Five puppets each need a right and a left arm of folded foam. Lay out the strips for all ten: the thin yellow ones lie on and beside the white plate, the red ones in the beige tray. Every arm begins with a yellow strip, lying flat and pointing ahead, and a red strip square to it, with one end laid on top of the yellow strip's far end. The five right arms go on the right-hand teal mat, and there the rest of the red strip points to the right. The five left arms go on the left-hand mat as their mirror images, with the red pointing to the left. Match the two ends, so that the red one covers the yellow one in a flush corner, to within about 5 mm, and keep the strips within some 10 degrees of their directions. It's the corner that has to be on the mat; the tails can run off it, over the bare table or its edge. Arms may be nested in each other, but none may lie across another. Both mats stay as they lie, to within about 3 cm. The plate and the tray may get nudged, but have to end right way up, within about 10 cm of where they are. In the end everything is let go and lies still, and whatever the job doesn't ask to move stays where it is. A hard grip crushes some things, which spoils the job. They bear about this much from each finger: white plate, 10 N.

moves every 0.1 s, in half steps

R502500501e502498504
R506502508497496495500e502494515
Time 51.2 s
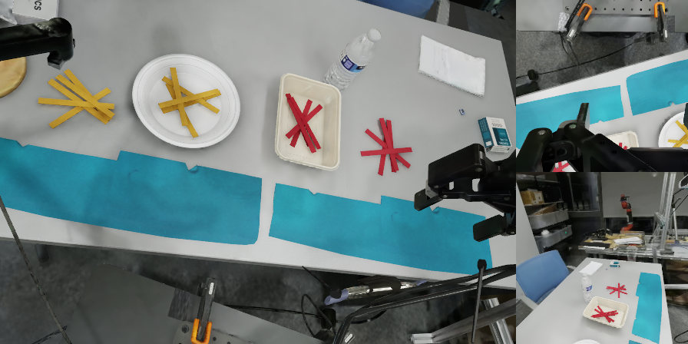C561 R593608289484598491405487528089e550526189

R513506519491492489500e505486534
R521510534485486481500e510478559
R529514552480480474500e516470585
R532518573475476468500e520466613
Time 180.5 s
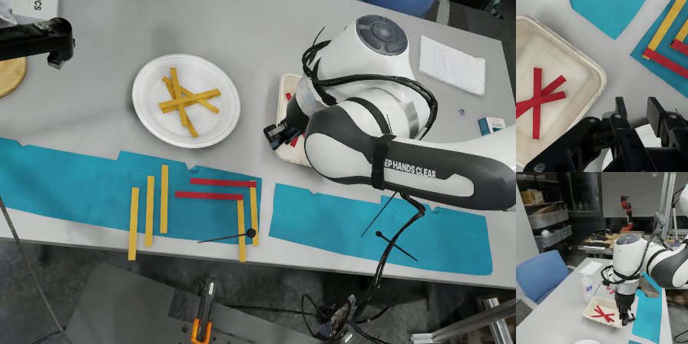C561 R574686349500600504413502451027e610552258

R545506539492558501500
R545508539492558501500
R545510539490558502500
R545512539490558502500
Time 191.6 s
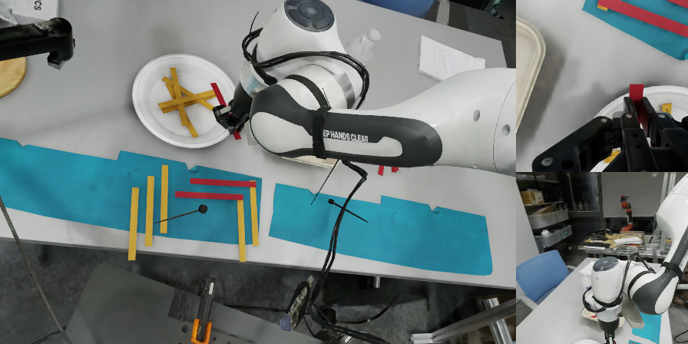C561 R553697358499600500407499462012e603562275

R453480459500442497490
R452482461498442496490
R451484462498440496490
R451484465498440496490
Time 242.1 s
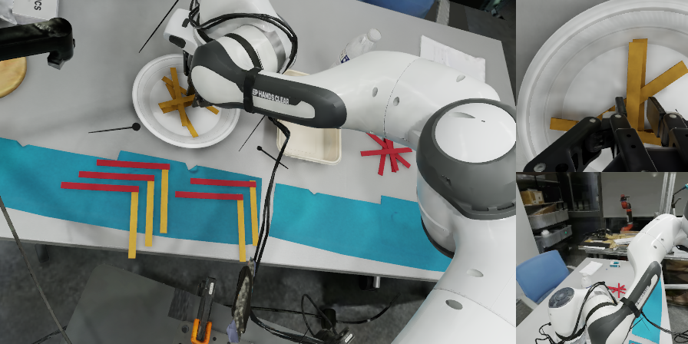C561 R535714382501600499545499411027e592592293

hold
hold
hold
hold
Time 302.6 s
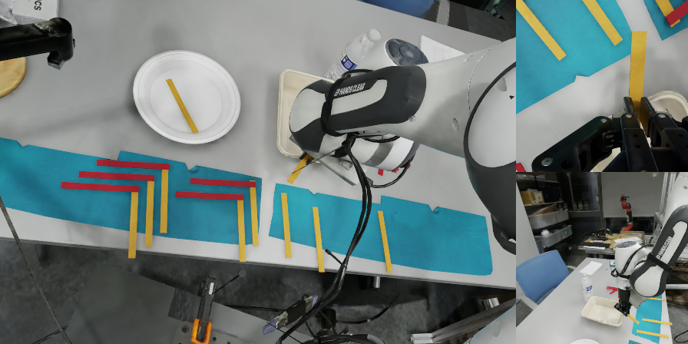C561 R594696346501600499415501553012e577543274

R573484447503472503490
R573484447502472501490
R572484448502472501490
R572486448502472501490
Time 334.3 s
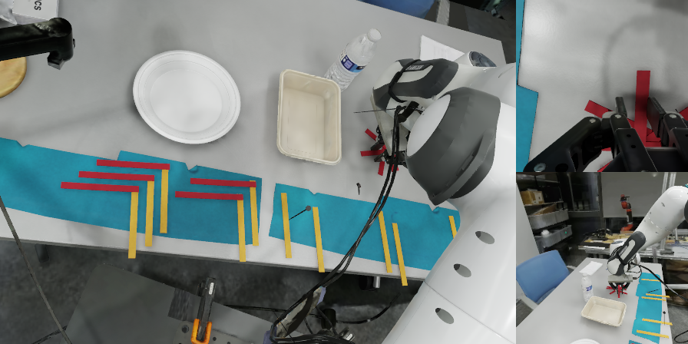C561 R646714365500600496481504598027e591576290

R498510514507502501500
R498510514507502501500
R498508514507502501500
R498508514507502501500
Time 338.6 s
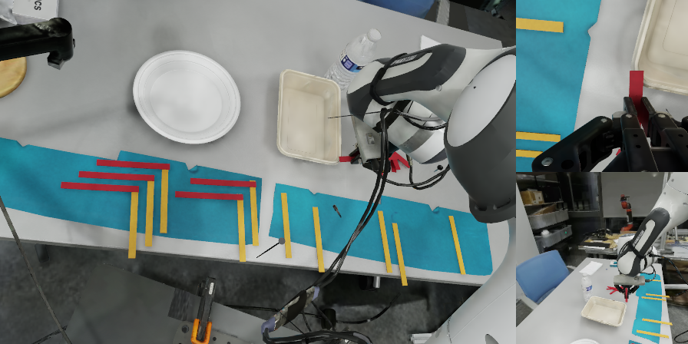C561 R619697350498600500485500599012e579548279

R425480445500510497490
R425480445501510496490
R425484445501512496490
R427488447501512496490
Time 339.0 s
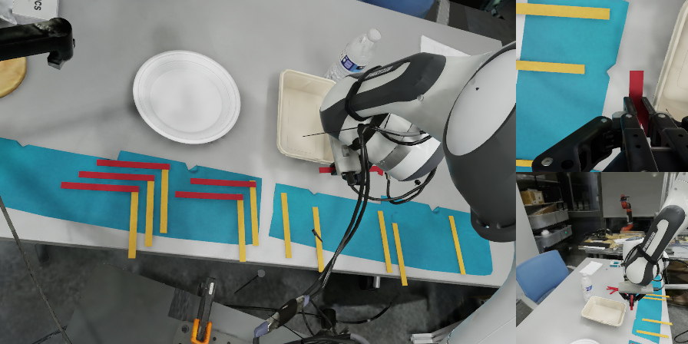C561 R607697342499600500487500599012e573543276

R431502451500510497490
R436516455500510497490
R451536468501510498490
R465548480503510497490
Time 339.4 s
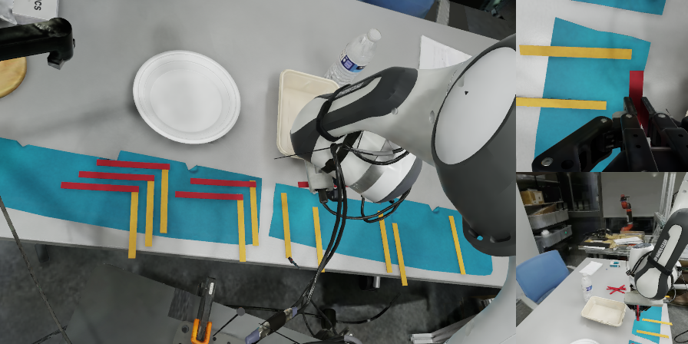C561 R597699334499600499490501599012e570541275

R478546492503508497490
R492548503500508497490
R498548511500506497490
R503544518501506498490
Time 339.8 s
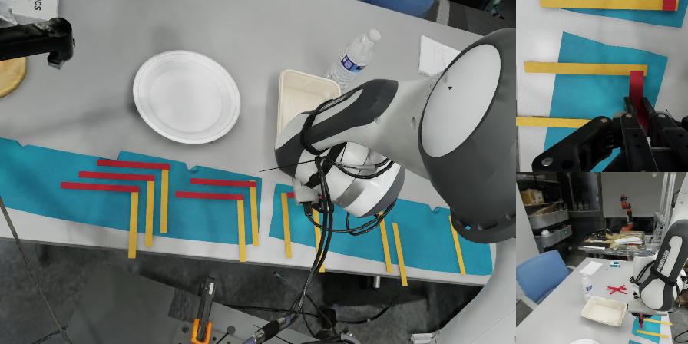C561 R594706330499600499491501600011e570544278

R503540524501506498490
R505534525501506498490
R506528527501506498490
R508526528503506500490
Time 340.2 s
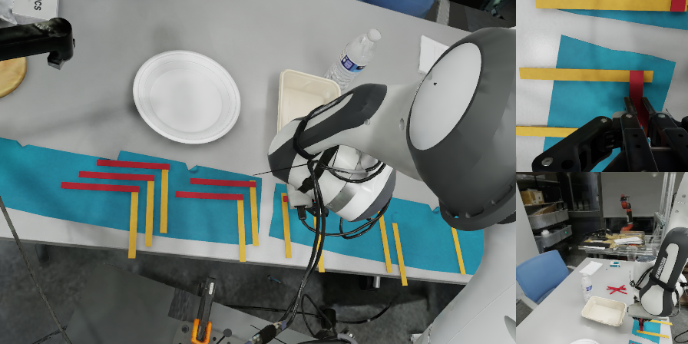C561 R593710330500600499491501600011e570547281

R508526528
R508528528
R509526526
R509520526
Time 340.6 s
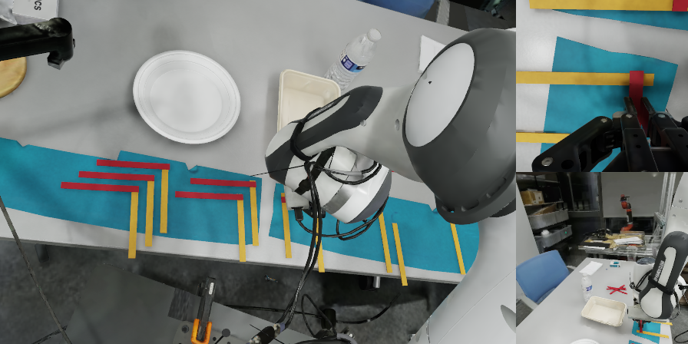C561 R593713330500600499492501600011e571549282

R509516526
R507512525
R507508525
R507508525
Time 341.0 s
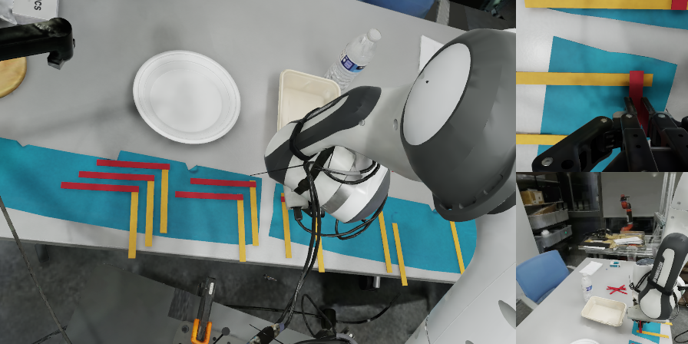C561 R594713331500600500492500600011e571550283

R507508522
R505508512
R502506504
hold
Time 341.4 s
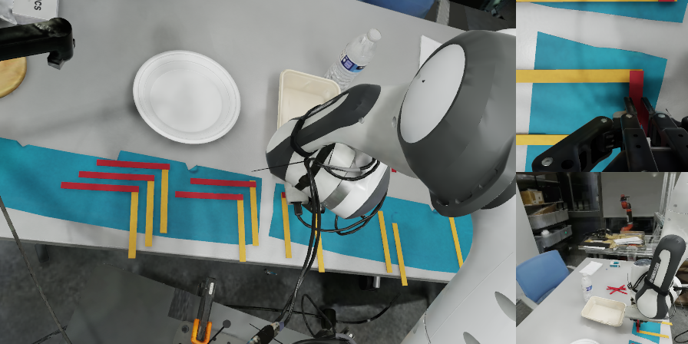C561 R595715333500600500494500600011e572551284

hold
R498496499
R498496499
R498496499
R498496499
R498496499
R498496499
R498496499
R498496499
R498496499498500499514
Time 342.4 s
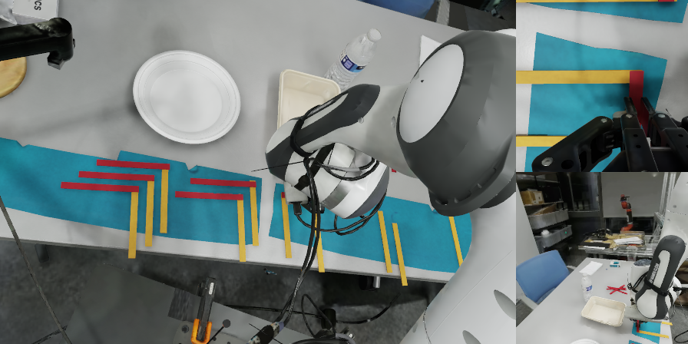C561 R595715333500600500494500600011e572552284

R498496499498500499510
R498496499498498499510
R500496497
R500474497
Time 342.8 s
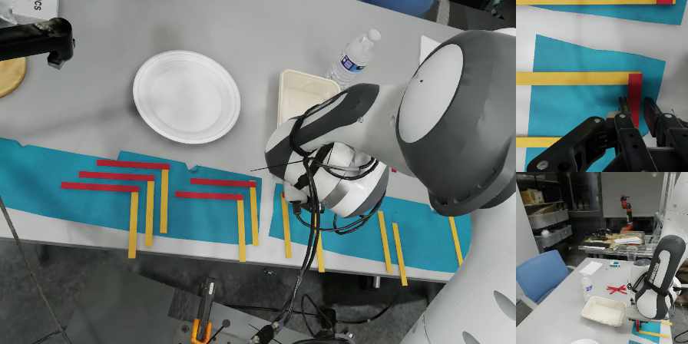C561 R594714334500600500494500600021e571551283

R503454497
R505424497500486500500
R504402495500474500500
R514392496500458500506
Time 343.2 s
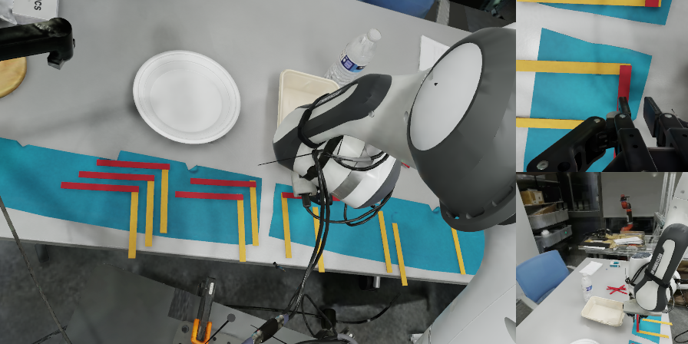C561 R595705335500600500487500599022e570545279

R521392497498450499506
R536406508498444499505
R548420515500442500500
R564442527500442500500
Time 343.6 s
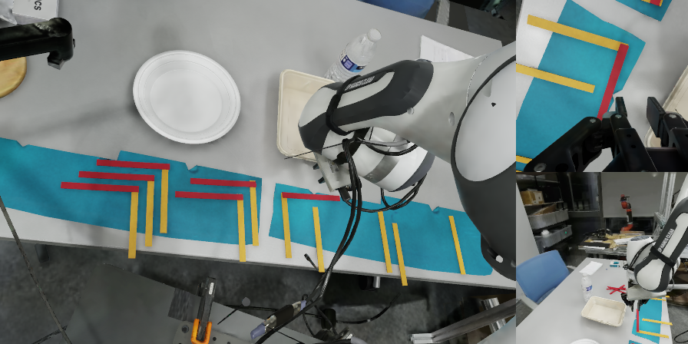C561 R599691338500600500462500593027e570537270

R576460537500442500500
R580480548500442500500
R580496557500442500500
R579508561500442500500
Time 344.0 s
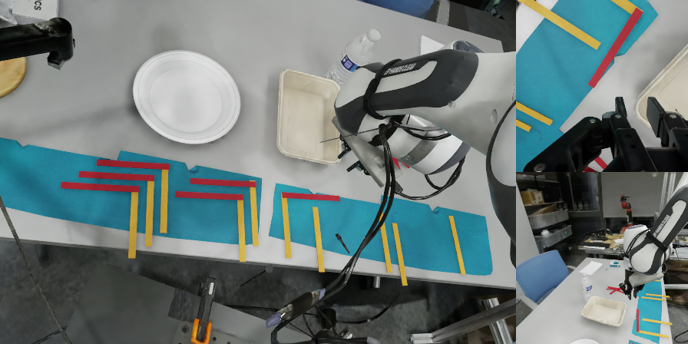C561 R610684343500600500439500579027e574537268

R581520565499442502500
R582526567499442502500
R583528570499440502500
R584528571502440501500
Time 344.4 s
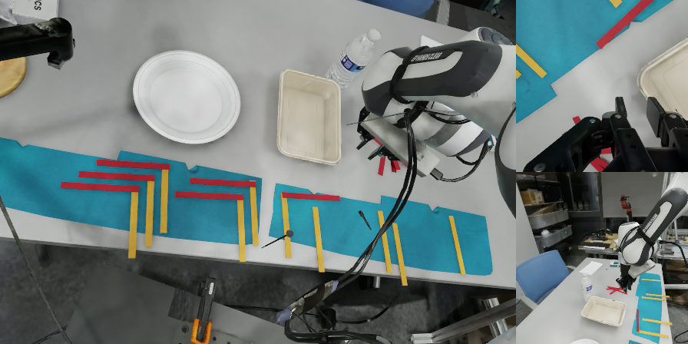C561 R621684351501600499419501559027e581542271

R583528572502442501500
R584526571500442503500
R586526572500442503500
R584526574502442501500
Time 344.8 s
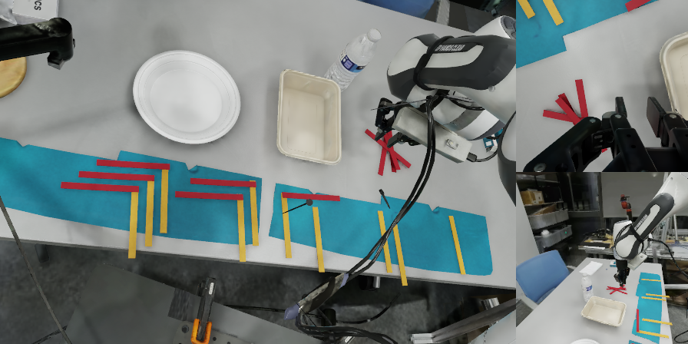C561 R632683359500600499406501535027e587548275

R586528575502442501500
R584528574502442501500
R584530574502442501500
R583530572502444501500
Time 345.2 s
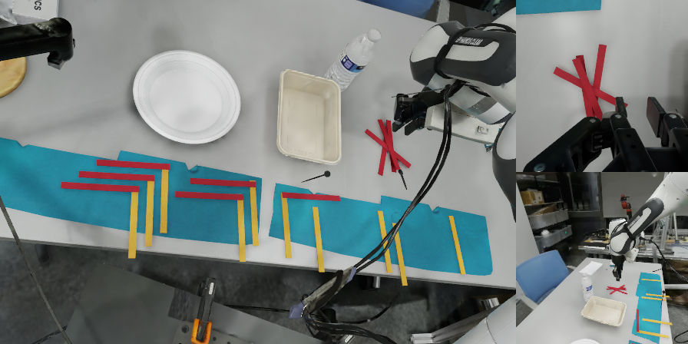C561 R644683367501600499400501508027e594556278

R575530569503450503500
R564530561503458503500
R555530553503466503500
R547530546503474503500
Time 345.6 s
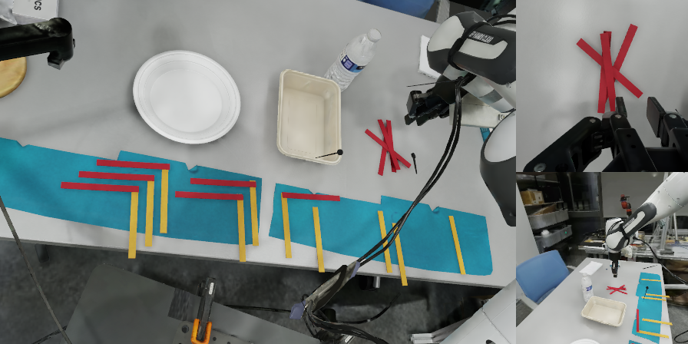C561 R652684373501600498401500489027e599565280

R541528541503478503500
R535528536503482503500
R532526530502484501500
R526526525503488500500
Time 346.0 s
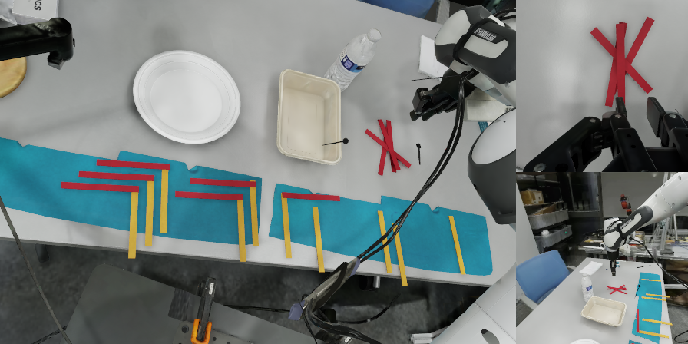C561 R656684376500600498402500483027e600570282

R524526524504490501500
R523526523504492501500
R523526523503494503500
R521526518503494503500
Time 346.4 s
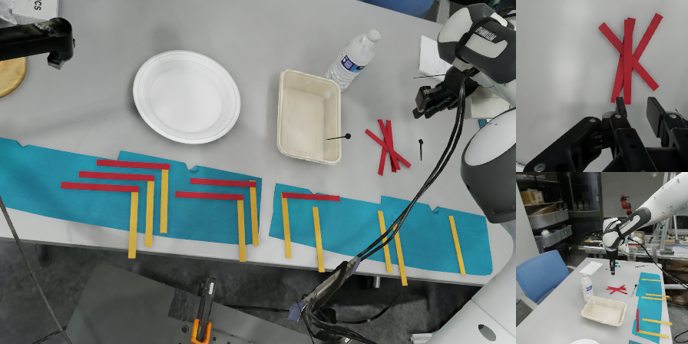C561 R658684378500600498402500481027e601573283

R515526516503494503500
R512526513504494501500
R509526511504494501500
R508524509
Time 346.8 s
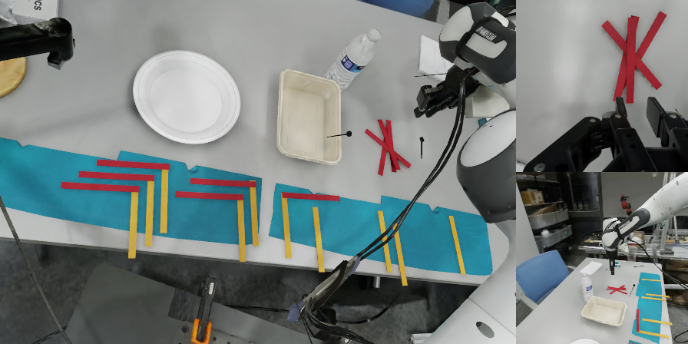C561 R659684379500600498402500480027e602575283

R508524509
R509522508
R508518507
R505510507
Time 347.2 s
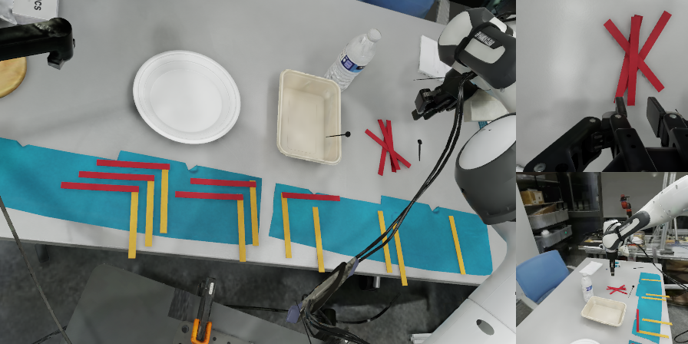C561 R660687379499600499402499478027e603577283

R503502508
R500496506
R499496504
hold
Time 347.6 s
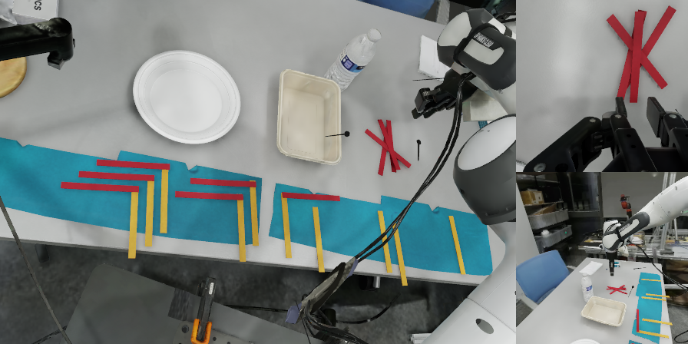C561 R660687380500600500403500478027e603578283

hold
R498498496
R498498496
R498498496
R498498496
R498498496
R498498496
R498498496
R499510480
R498522466
R498538445
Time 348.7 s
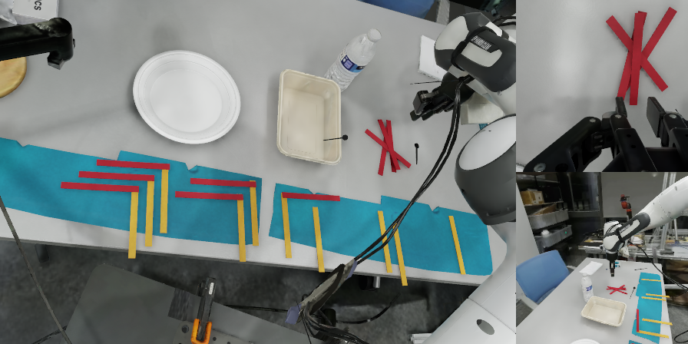C561 R660689380500600501403500477027e603578283

R498546429
R498552421
R497552418
R495554427
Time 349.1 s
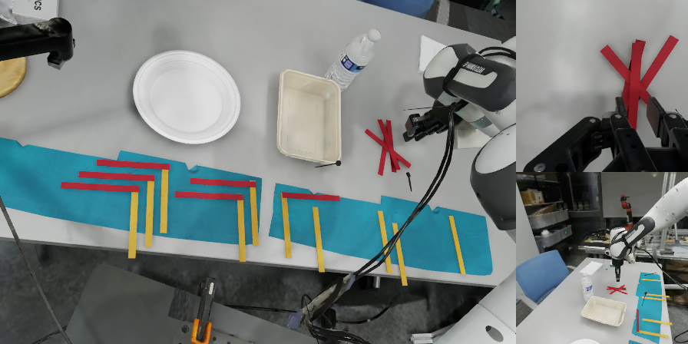C561 R660699369500600500402500478027e605575281

R494552437
R493540454
R495534469
R499528483
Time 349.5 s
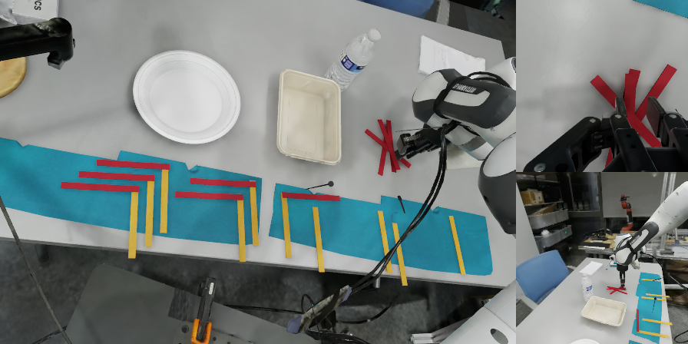C561 R659706363500600500402500478027e606574279

R501526490
R504528495
R505530497
R508526499
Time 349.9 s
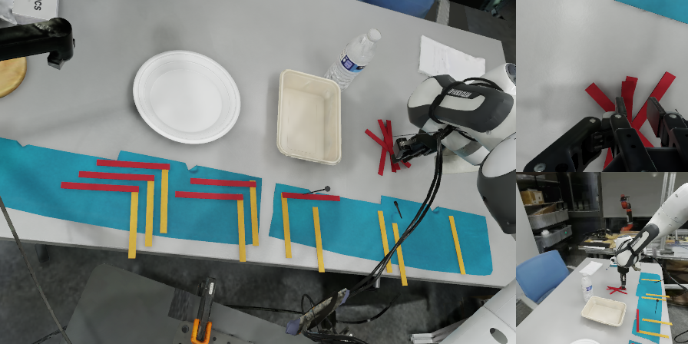C561 R658709361500600500402500478027e607575279

R509526502
R509526502
R509522505
R510520506
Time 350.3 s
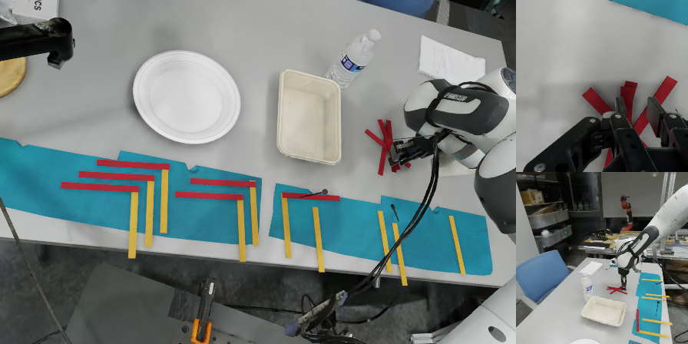C561 R658711361500600500402499478027e607576280

R510516506
R512514508
R512514508
R512514508
R512514508
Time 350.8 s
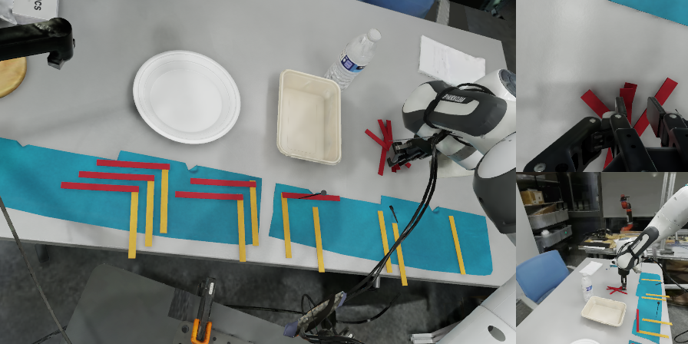C561 R657712361499600500402499478027e607577280

R513514509
R513512509
R512510508
R510508506
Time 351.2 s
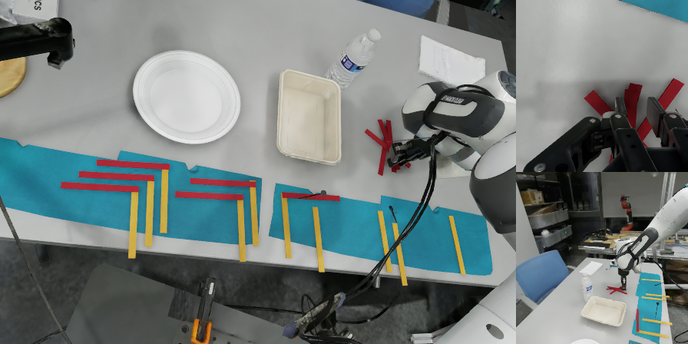C561 R659714361500600500402500478027e607578280

R506504505
hold
hold
hold
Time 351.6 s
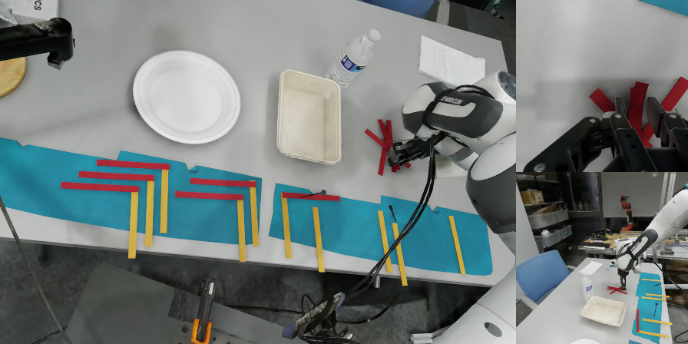C561 R660714362500600500403500478027e608580280

R497498497
R495498496
R495498496
R495498496
R495498496
R495498496
R495498496
R497500497499500502473
R497502497499500502473
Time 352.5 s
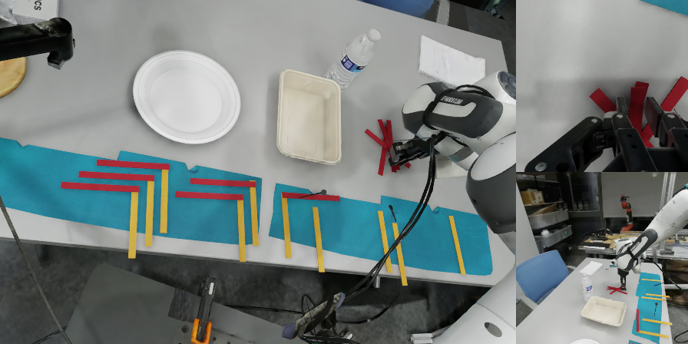C561 R660714362500600501403500478020e608580280

R497500497499500502476
R497500497499500502486
R497500497499500502489
R497500497499500502489
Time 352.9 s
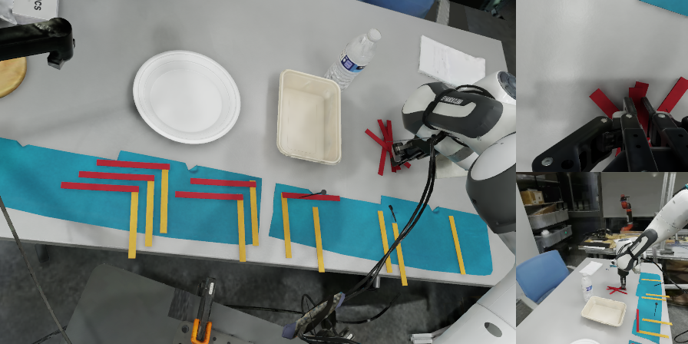C561 R660714362500600500403500478011e608580280

R498500499499500502489
hold
hold
hold
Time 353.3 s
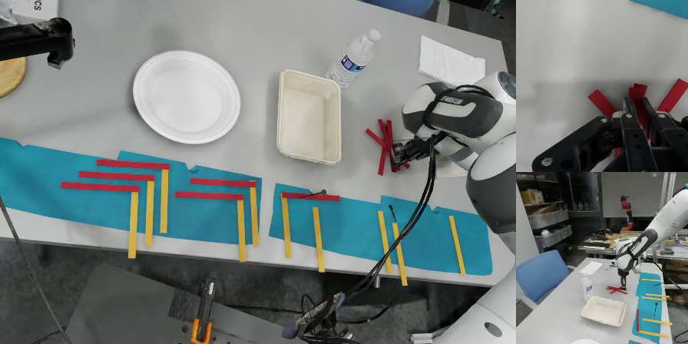C561 R659714361500600500403500478011e608580280

hold
hold
R500476503
R502456501
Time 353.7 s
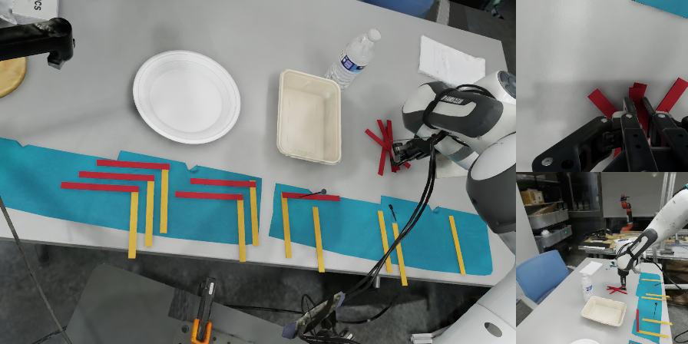C561 R659714362500600500403500478011e608580280

R491436495500516500490
R482422484500530500490
R461430469500544500490
R443442456499554502490
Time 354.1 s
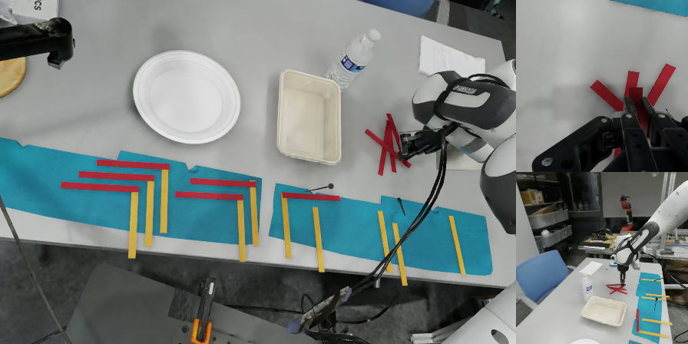C561 R658705362500600500401500490011e606573279

R433462446499558502490
R431476445498560499490
R434484445501562496490
R437488445501562496490
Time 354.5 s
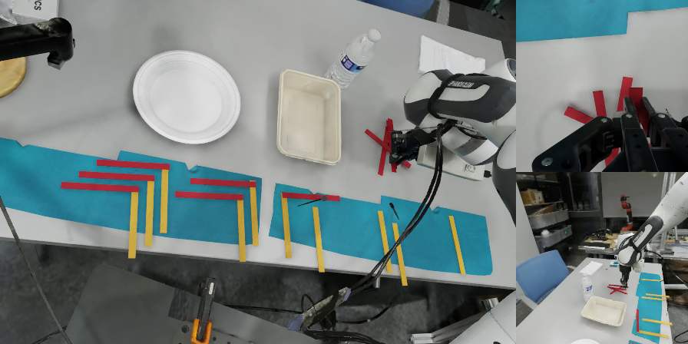C561 R649703356498600498401498517011e601564278

R438488443502562494490
R440488445502562494490
R441486446502564494490
R441484446504564495490
